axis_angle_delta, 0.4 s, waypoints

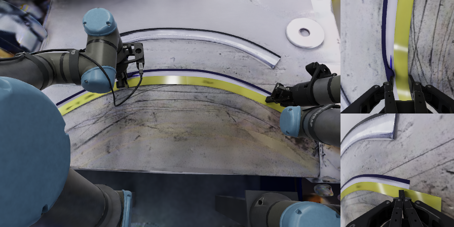R 392 -331 17, 22 45 -87, -38 -78 -50, 0. L 449 196 25, 0 0 -100, -99 -16 0, 39. Camera 75 -4 752, 32 4 -95, 4 -100 -2

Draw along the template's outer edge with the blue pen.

right position: 0.0 0.0 0.0
left position: -0.6 -0.1 -0.2; rotation: 0.07 1.00 -0.02 0.1; gripper: 5.0
